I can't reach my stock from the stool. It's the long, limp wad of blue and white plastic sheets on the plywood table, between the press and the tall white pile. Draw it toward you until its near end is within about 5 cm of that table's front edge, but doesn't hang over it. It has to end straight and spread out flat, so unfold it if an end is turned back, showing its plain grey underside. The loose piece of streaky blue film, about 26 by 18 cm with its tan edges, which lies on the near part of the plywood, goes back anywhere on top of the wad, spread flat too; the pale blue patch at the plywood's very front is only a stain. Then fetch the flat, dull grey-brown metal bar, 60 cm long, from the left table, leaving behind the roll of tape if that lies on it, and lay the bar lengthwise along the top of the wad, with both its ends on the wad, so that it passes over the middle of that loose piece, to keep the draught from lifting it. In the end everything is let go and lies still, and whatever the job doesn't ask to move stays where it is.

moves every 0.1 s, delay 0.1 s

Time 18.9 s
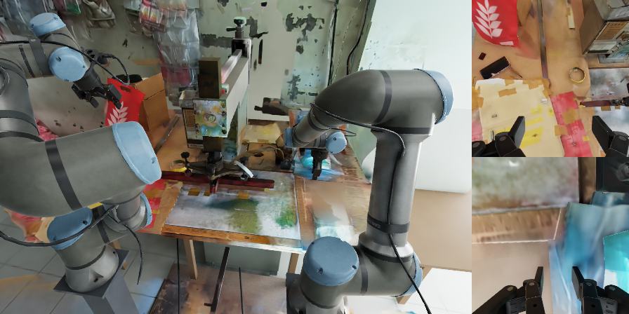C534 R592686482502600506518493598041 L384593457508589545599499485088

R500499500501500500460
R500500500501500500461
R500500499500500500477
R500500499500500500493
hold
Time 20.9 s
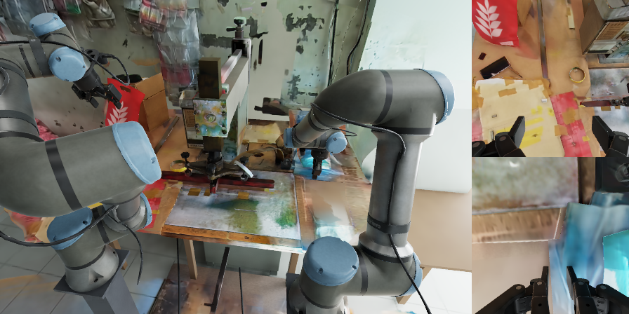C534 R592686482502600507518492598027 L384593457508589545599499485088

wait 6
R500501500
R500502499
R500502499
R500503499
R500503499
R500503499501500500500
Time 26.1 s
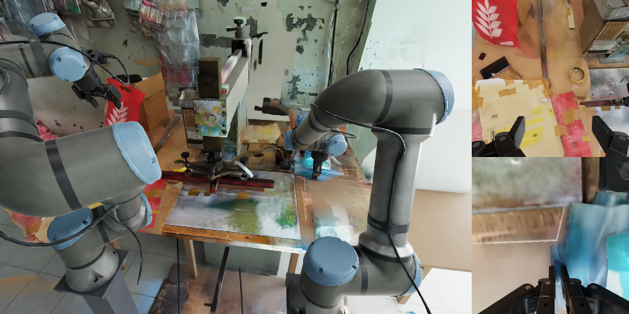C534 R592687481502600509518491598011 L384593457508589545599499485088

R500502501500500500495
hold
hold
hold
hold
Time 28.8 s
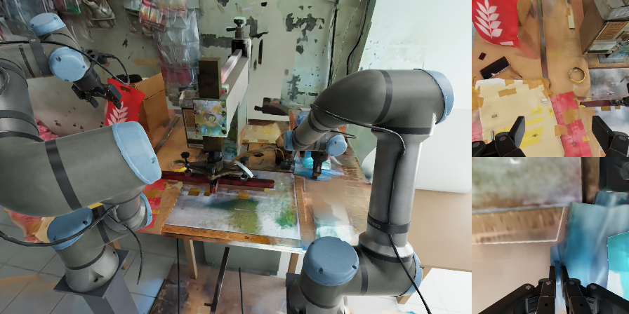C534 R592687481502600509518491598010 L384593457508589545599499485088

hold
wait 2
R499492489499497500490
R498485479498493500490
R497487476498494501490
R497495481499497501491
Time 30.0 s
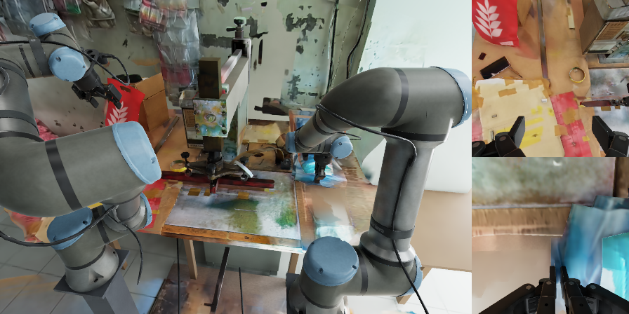C534 R591684469500600506512494599009 L384593457508589545599499485088

R499500487
R499500488
R499500487
R498500484
R498500484
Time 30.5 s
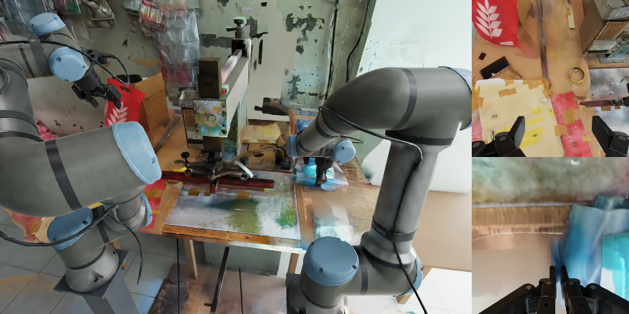C534 R591684462500600506512494599009 L384593457508589545599499485088

R498500484500499500491
R498500484
R498500484
R499500488
R499500488
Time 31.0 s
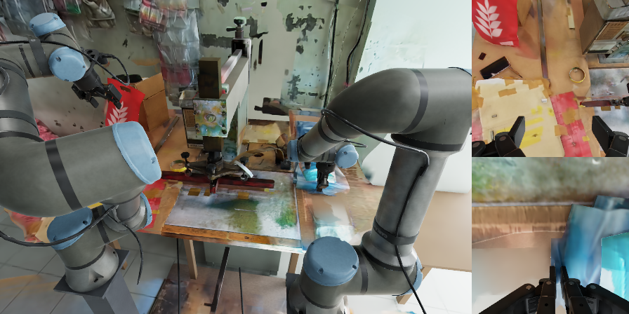C534 R590684455500600506511494599009 L384593457508589545599499485088

R499500487
R498500483
R498500484
R498500484
R499500484
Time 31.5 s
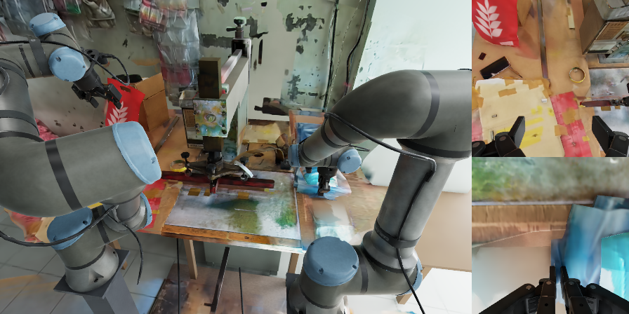C534 R590684448500600506511494599009 L384593457508589545599499485088

R499500484
R499500488
R498500488
R498500486
R498500483500499500491
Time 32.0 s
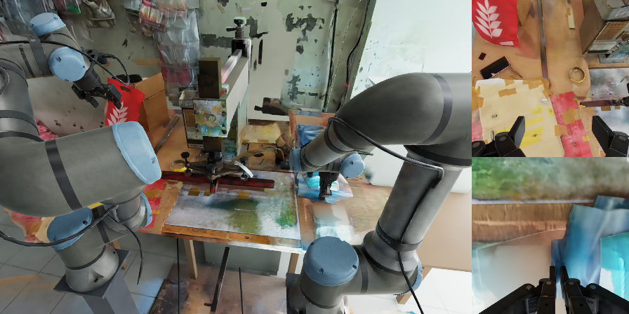C534 R590684442500600506511494599009 L384593457508589545599499485088

R499501484
R498501484
R498500484
R498500484
R499500488
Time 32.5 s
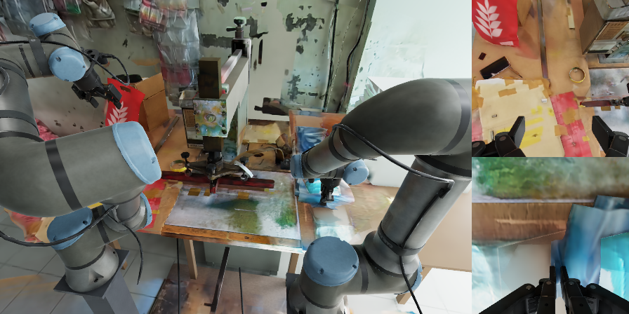C534 R589684434500600507510493599009 L384593457508589545599499485088

R499501487
R499500486
R498501483
R498500484
R498501484
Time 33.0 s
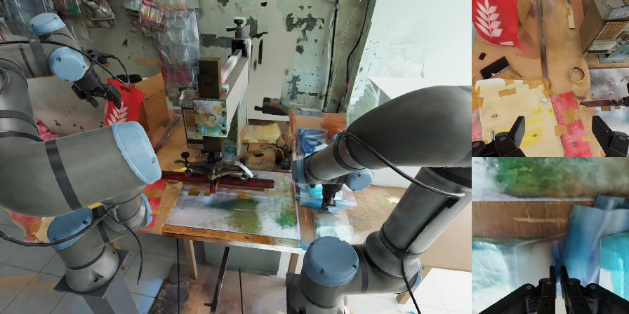C534 R589684427500600507510493599009 L384593457508589545599499485088

R499500484499499500491
R499501484
R499500487
R498501487
R498500486
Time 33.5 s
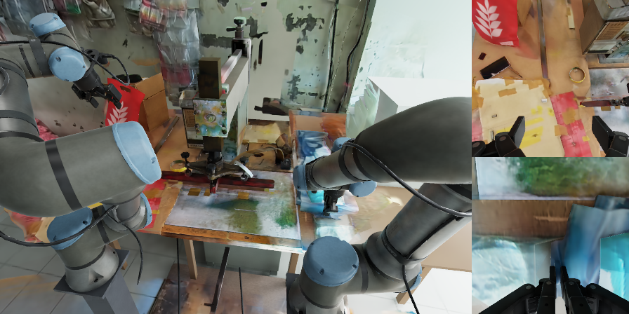C534 R588684421500600506509494599009 L384593457508589545599499485088

R498501483
R499500483
R499501483
R499500484
R498501484
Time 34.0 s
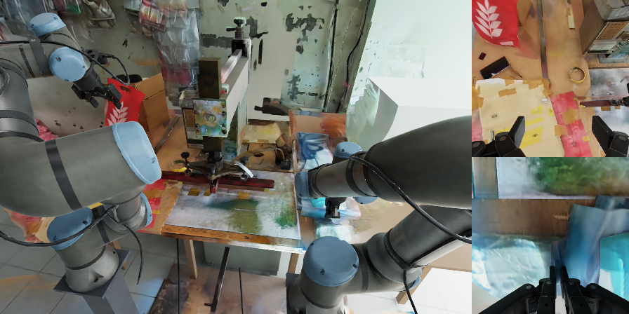C534 R588685413500600506509494599009 L384593457508589545599499485088

R498500487
R499501487
R499500486
R499501483
R498500483
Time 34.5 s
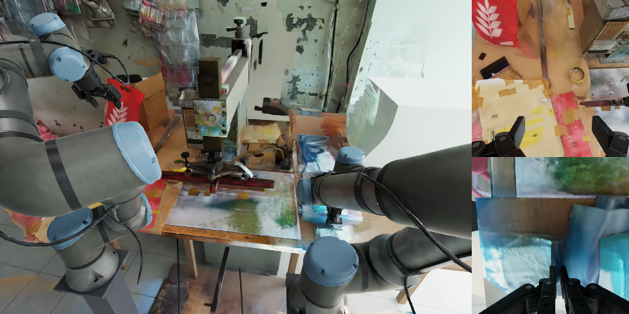C534 R588685407500600506509494599009 L384593457508589545599499485088

R498501484500499500491
R498500484
R499501484
R499500487
R499501488
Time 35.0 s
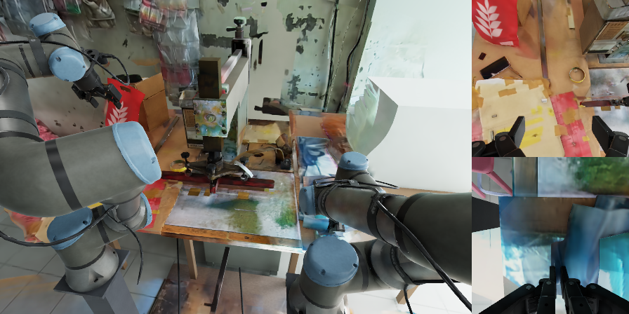C534 R587685399500600506508494599009 L384593457508589545599499485088

R499500489
R499501489
R499500491
R499500491
R499500492
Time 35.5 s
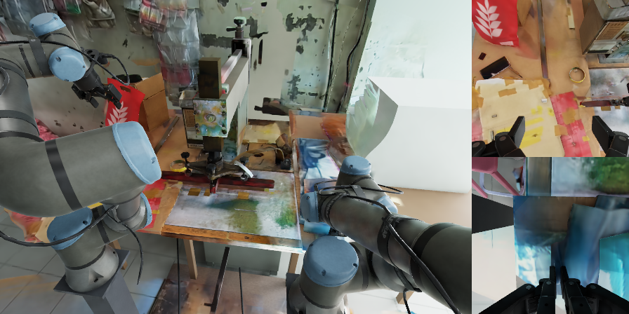C534 R587685395500600506508494599009 L384593457508589545599499485088

R499501492
R499501493
R500500494
R500500495
R500500495
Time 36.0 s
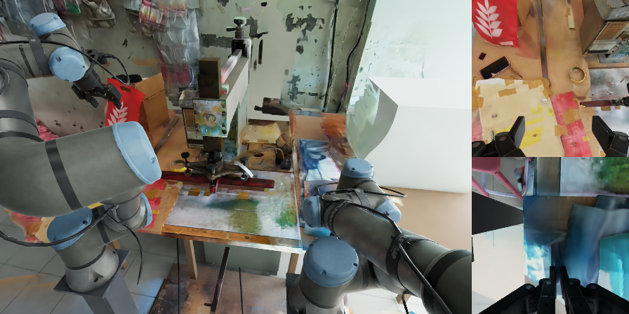C534 R587685391500600506508494599009 L384593457508589545599499485088

R499501495
R499500496
R499500497
R500500497
R500501497
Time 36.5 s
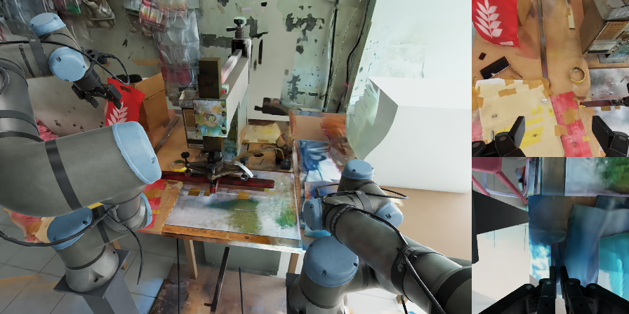C534 R587685390500600506508494599009 L384593457508589545599499485088

R500501496
R500500497
R500500497
R500500497
R499500497
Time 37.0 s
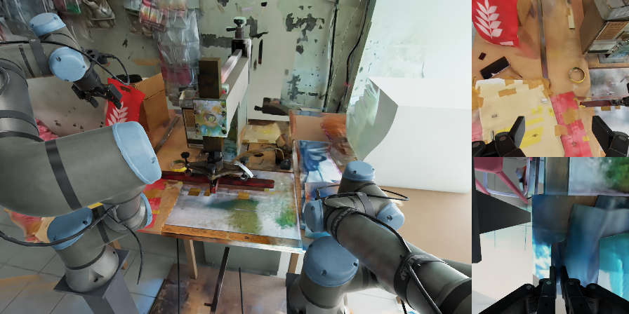C534 R587685388500600506508494599009 L384593457508589545599499485088

R499500497499499500491
R499501497
R500500497
hold
hold
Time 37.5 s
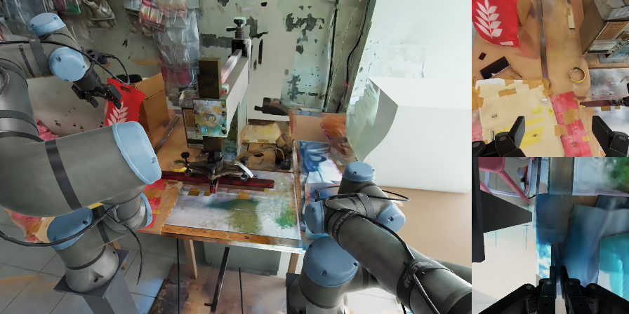C534 R587685387501600505507495600009 L384593457508589545599499485088

hold
hold
hold
R500500500500500500532
R500499500500500500532
R500498500500500500532
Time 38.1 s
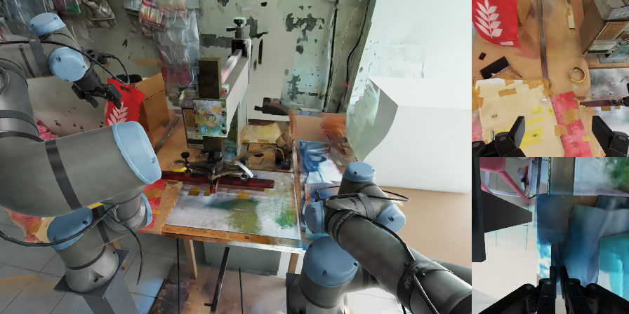C534 R587685387500600505507495600021 L384593457508589545599499485088

R500497500500500500520
R500482503500500500521
R500468505500500500515
R500455518500503500521
R500454526500505500509
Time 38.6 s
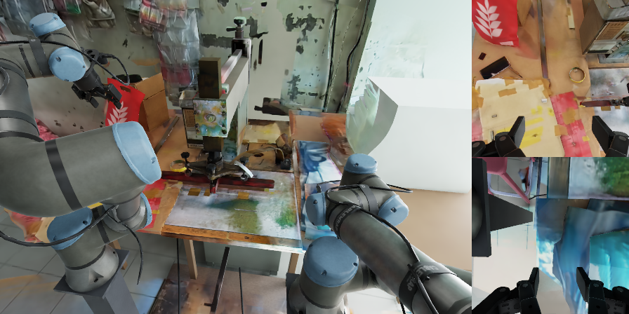C534 R587675389500600505508495600056 L384593457508589545599499485088

R500453535499507500512
R499453536498507501507
R499453537498507501513
R499452537498507500507
R500452537499507500512
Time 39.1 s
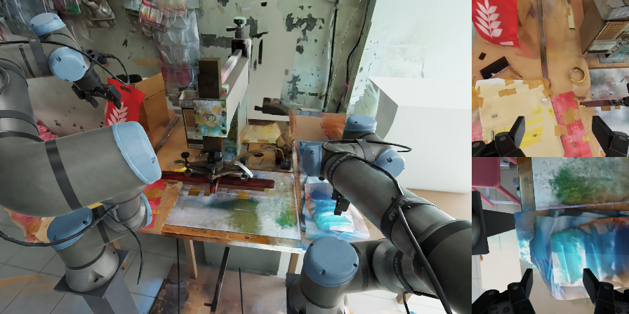C534 R586655404500600503518497598072 L384593457508589545599499485088

R500452537498507500506
R500453536498507500512
R499453537498507500507
R499471524499505500506
R500488510
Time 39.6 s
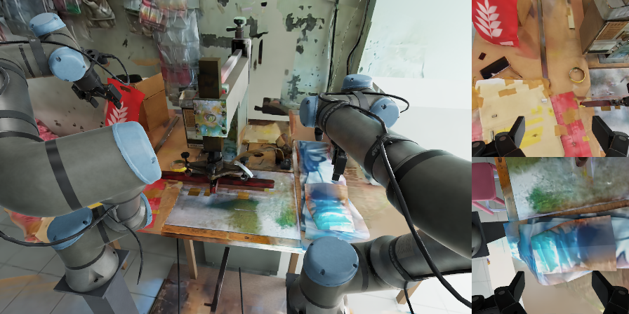C534 R585634421500600500528500596088 L384593457508589545599499485088

hold
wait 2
L499500503
L496500510498500499500
L491500521496499499500
L486501534494499499500
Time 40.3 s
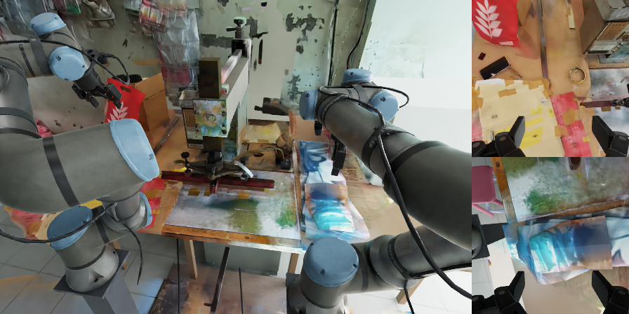C534 R585632422500600500529500596088 L383593460508590543599498486088

L484505546493499499500
L483512558491499498500
L484520568490498499500
L487531577489498500500
L492542584489498500500
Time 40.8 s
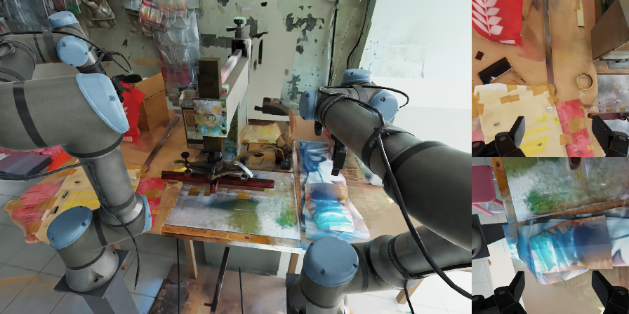C534 R585632422500600500529500596088 L375598484510594531599494488088

L499554587488499501500
L505565587488499502500
L513574584489499503500
L519582578490498503500
L524584570490499504500
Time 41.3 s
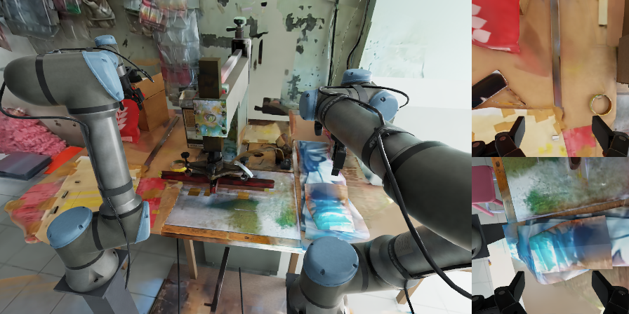C534 R585632422500600500529500596088 L376626523507599514599494492088

L526584560491499504500
L527578548493500504500
L525568536494499504500
L520552525496500503500
L512533515497500502500
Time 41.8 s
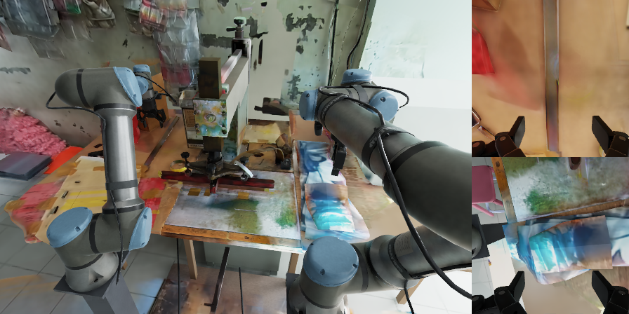C534 R585632422500600500529500596088 L386661546501600501600499493088

L505515506
L501504503
hold
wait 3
L500502505
L499505517
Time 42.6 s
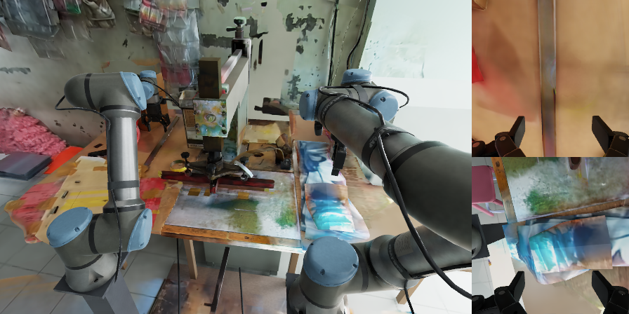C534 R585632422500600500529500596088 L388667549500600500600500493088

L498512534
L497519547
L497526554
L498530553
L499533549
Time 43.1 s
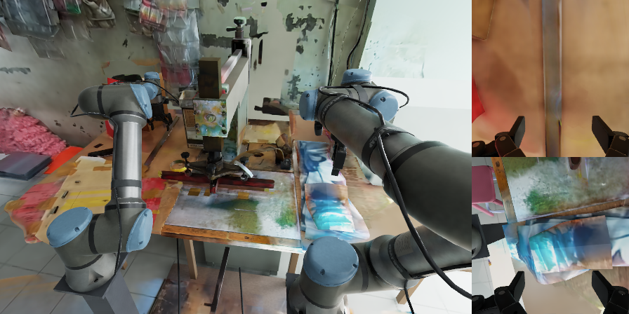C534 R585632422500600500529500596088 L387674567500600500600500493088

L499533540
L500528529
L500519517
L501509507
L500502502
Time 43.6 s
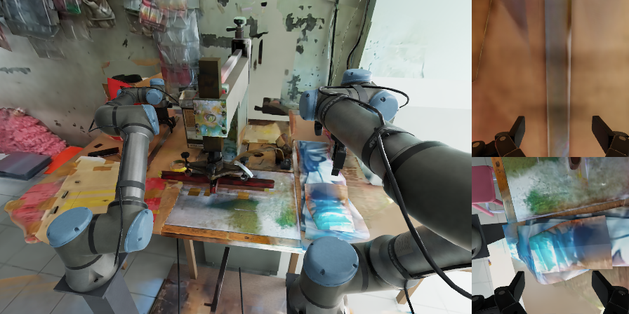C534 R585632422500600500529500596088 L386685582500600500600500493088

hold
hold
hold
L500502500500500500486
L500503499500500500486
L501502500500500500486
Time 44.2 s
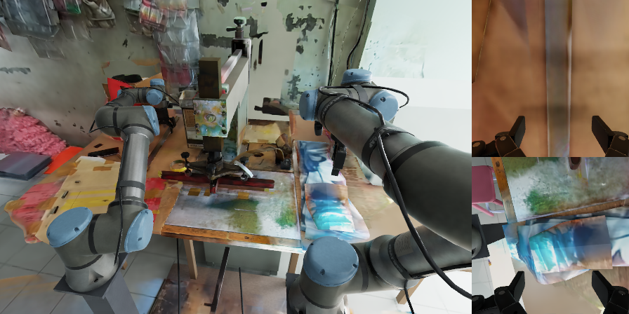C534 R585632422500600500529500596088 L386686582500600499600500493080

L501502500500500500485
L501499501501500500485
L500503500500500500486
L500502500500500500485
L501499501501500500486
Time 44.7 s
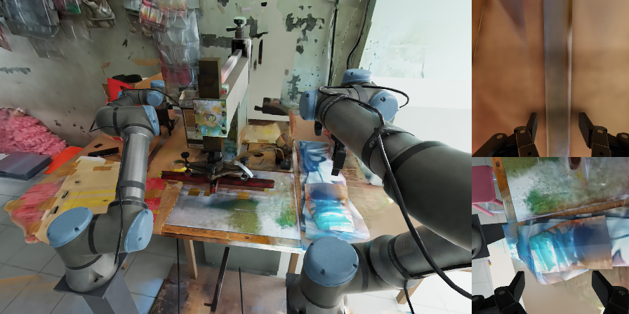C534 R585632422500600500529500596088 L386687582500600499600500493058

L501502500500500500486
L501501500
L500499501
L500502500
L500501501
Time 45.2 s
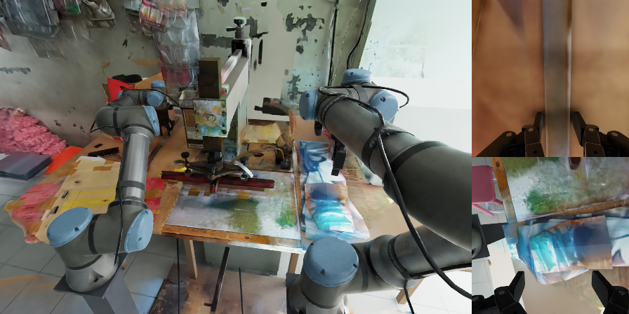C534 R585632422500600500529500596088 L387688582500600499600500493045

L500502501
L500502500
L500502500
L500503500
L500502500
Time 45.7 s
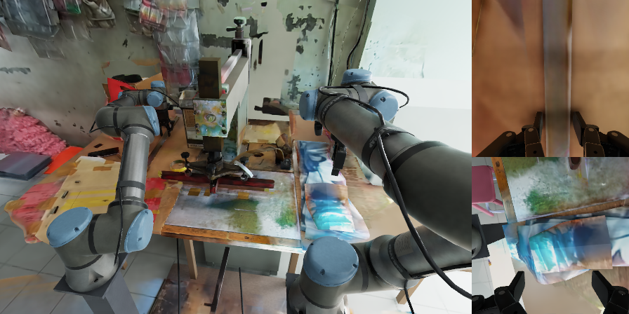C534 R585632422500600500529500596088 L387689582500600499600500493045

L500502501
L500503500
L500502501
L500500500
hold
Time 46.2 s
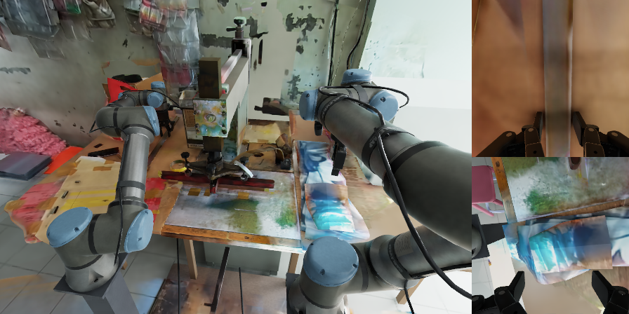C534 R585632422500600500529500596088 L387690582500600500600500493045

hold
L500499500
hold
L500498500
L500497501
L500497501500500500460
L500498501500500500460
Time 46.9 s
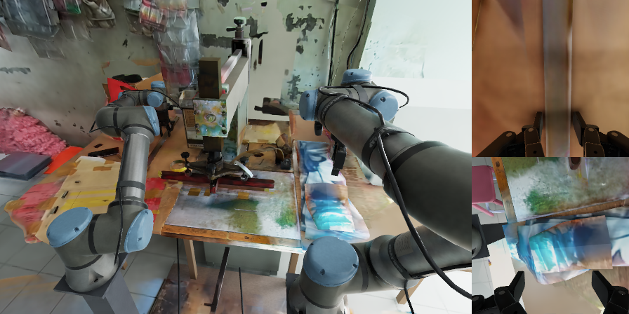C534 R585632422500600500529500596088 L387689582500600499600500493044

L500500500500500500460
L500500500500500500467
L500500500500500500467
L500500500500500500467
hold
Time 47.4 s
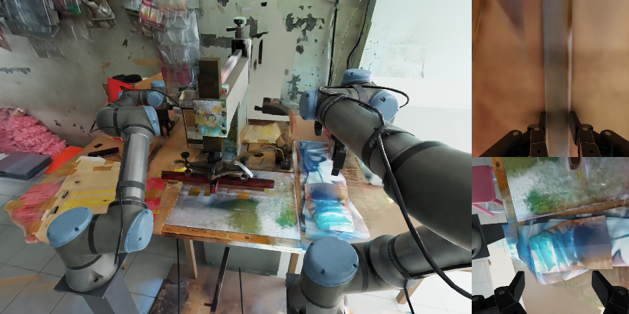C534 R585632422500600500529500596088 L387689582500600499600500493034

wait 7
R495497500501500501500 L500497500
R490493499501500502500 L500494500
R486490499501501503500 L500492500
R486489499501501503500 L500490501
R486489500502501503500 L500489501
R486489499502501503500 L500488501
R486490499501501503500 L500488501
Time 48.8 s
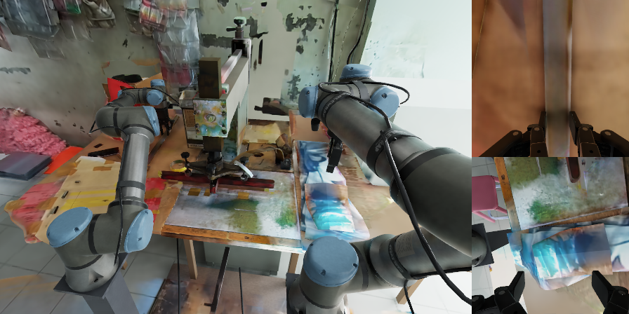C534 R579628421496600502531499595088 L387686582500600499600500493034

R487490499501501503500 L500487501
R491493500 L500490501
R476481499503502506500 L503472491
R459469498504503509500 L506454482
R446458497505504512500 L506444466501499500490
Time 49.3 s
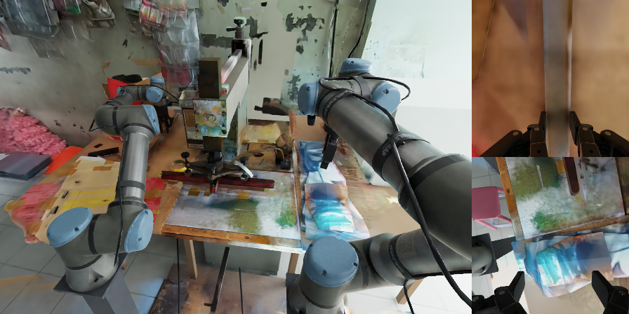C534 R571622420489599505533499594088 L387680580500600499600500493034

R446460496505504512500 L503452457502498500490
R447460496505504512500 L501456450502497500490
R446459496506504512500 L500455450502497500490
R446458497505504512500 L500456450501497500490
R446459497505504512500 L500456450502498500490
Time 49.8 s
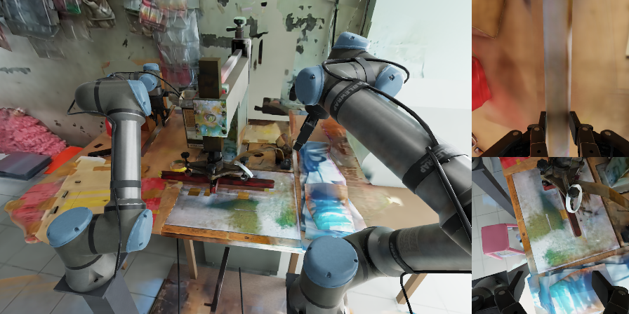C534 R547604418471595513539499592088 L389659560500600500600500496034

R446460499505504512500 L500456450502498500490
R445460499506504512500 L500457449502497500490
R445461501506504511500 L500456450502497500490
R445461502505504510500 L500457449502497500490
R445462504505503509500 L501457449
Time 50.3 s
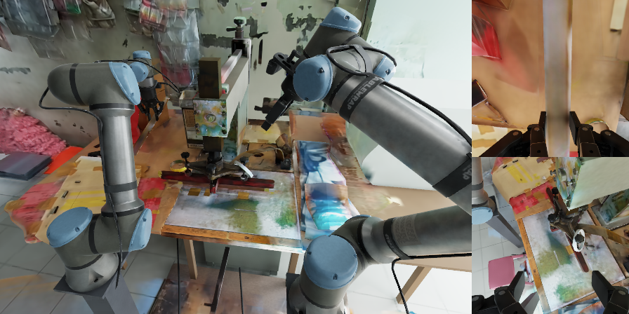C534 R522586417456587523545499589088 L390640536500600503600500500034

R444463505505503509500 L501457449501497500490
R444464507506503509500 L504458450
R444465508506503509500 L506458450501497500490
R443464509506503509500 L510459451502495500490
R443465508505503508500 L513459451502492500490
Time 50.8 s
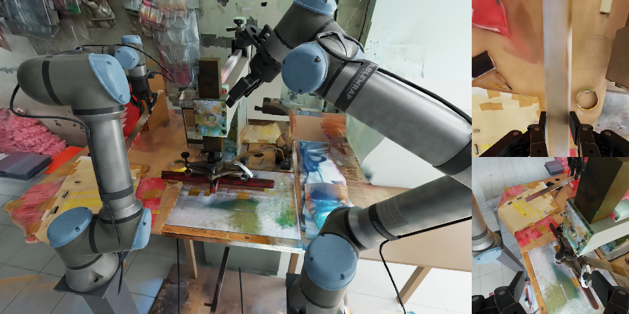C534 R497569419445577533550499587088 L392621513499600504600500504034

R443465508505503508500 L517459452502488500490
R443465508505503509500 L519459453501485500490
R443464509505503509500 L523460454501483501490
R443464509505503509500 L525461454501483501490
R444465508505503508500 L527460454502484501490
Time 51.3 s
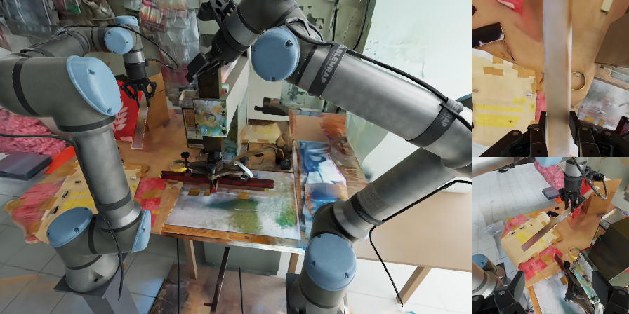C534 R471553422437565541554499584088 L402603492498600505597501526034

R444465508506503509500 L526460454502484501490
R464478505504502505500 L517473471501490500490
R484491502502501502500 L507488488501495500490
hold
hold
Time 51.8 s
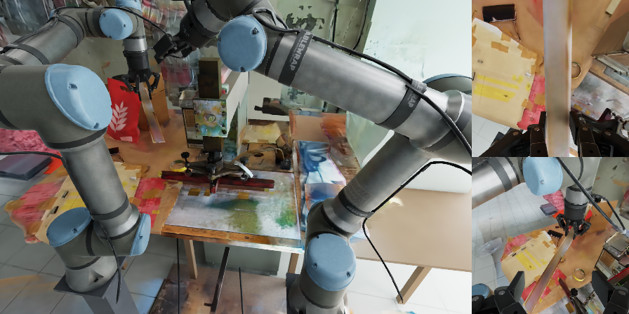C534 R454542424433557547557499582088 L410591478496600506591501542034

hold
hold
L510485483500494500490
L520471467501488501490
L527460454501484501490
L527461455502484501490
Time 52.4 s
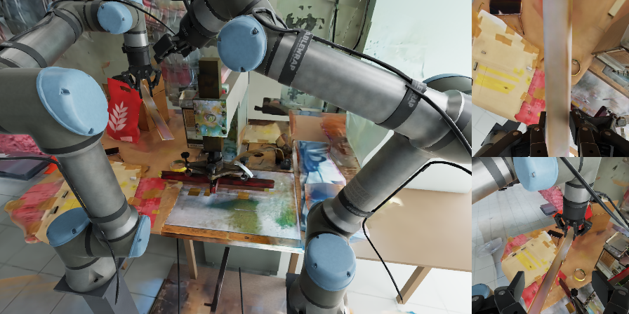C534 R454542424433557547557499582088 L415585471495600507587501550034

L527461455501483500490
L527461455501483501490
L527460454501483501490
L527461454502484501490
L527462457502484500490
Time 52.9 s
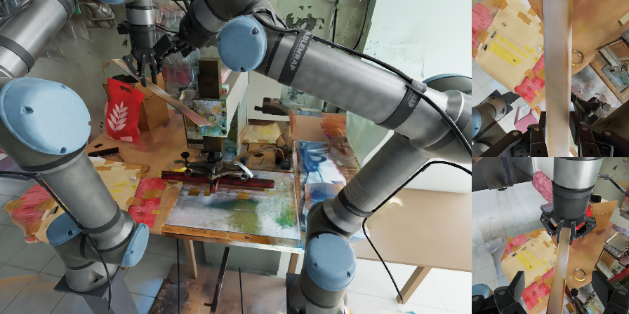C534 R454542424433557547557499582088 L428567451492599507570501571034

L526463459501484500490
L525465467500489500490
L523468474500495501490
L523470481
L522471483
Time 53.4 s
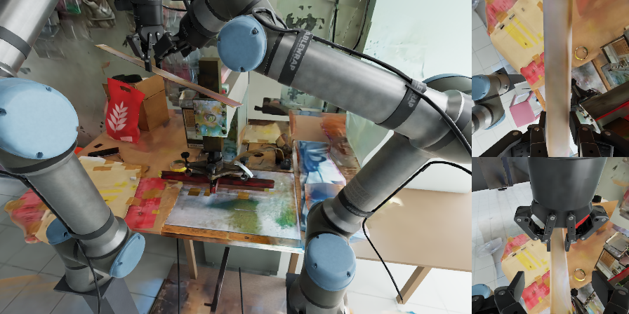C534 R454542424433557547557499582088 L440551435490599507557500582034

L522471484
L522471484
L514482491
L506493497
hold
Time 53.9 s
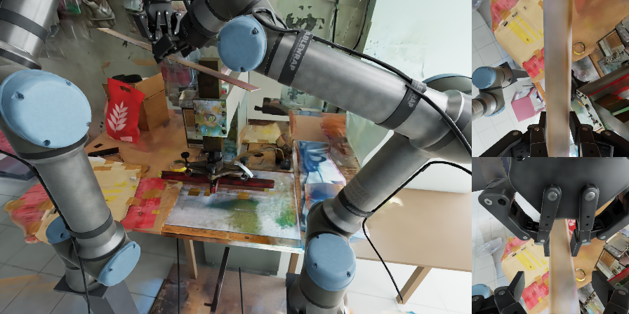C534 R454542424433557547557499582088 L448539429490599507557500582034

hold
hold
R501500501500500500479
R501500502500500500479
R502500503500500500481
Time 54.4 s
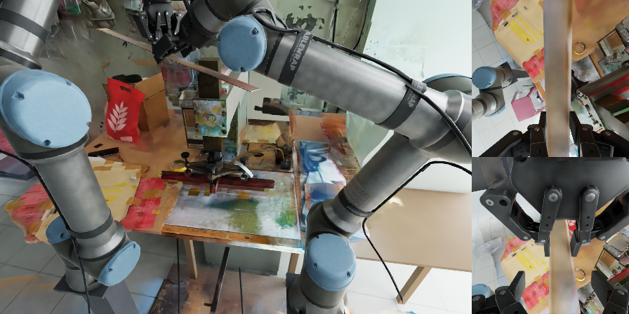C534 R454542424433557547557499582078 L448539429490599507557500582034

R501499502
R501499502
R501499501500500500460
R501500501500500500460
R500500500500500500460
